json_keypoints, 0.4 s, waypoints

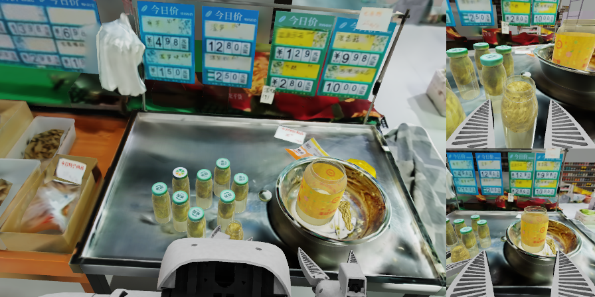R 334 -258 270, 92 1 -38, 1 -100 2, 119. L 476 -29 110, 86 -31 -42, -34 -94 0, 97. Camera -142 1 1055, 73 2 -68, 6 -100 3
{"right": {"points": [222.9, -258.4, 315.8, 332.8, -188.1, 268.7, 334.8, -327.1, 271.0]}, "left": {"points": [373.1, 7.7, 159.7, 456.3, -84.1, 109.9, 495.5, 25.8, 109.8]}}

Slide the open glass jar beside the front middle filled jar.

{"left": {"points": [377.4, 6.5, 142.0, 461.0, -85.5, 93.0, 500.0, 25.6, 92.5]}}
